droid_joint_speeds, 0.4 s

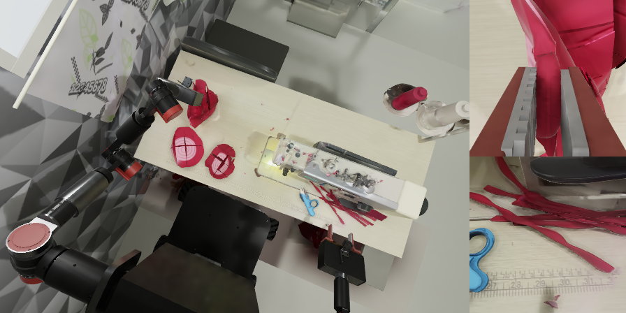R joints 67 -69 -71 -135 28 64 2, 316 -403 139, 78 1 -63, 0 -100 -1, 70. L joints -131 -88 121 -89 -13 106 -33, 573 308 172, 35 0 -94, 0 -100 0, 9. Camera 313 15 1044, 12 5 -99, 39 -92 0

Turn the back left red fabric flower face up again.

[0.00, 0.00, 0.00, 0.00, 0.00, 0.00, 0.00, 0.00, 0.17, 0.18, -0.10, -0.02, -0.04, -0.19, 0.14, 1.00]
